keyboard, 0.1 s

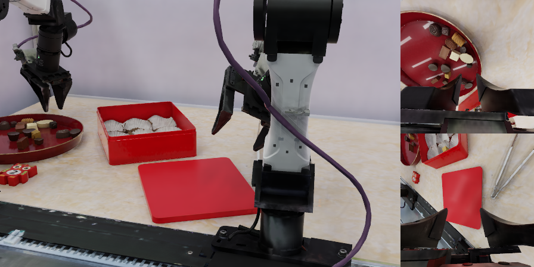R 70 322 940, -47 68 57, 88 44 19, 86. L -383 367 1302, -24 95 19, 65 1 76, 39. Camera 435, 0 32 95, 100 0 0

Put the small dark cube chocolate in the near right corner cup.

R> x1 L> f1
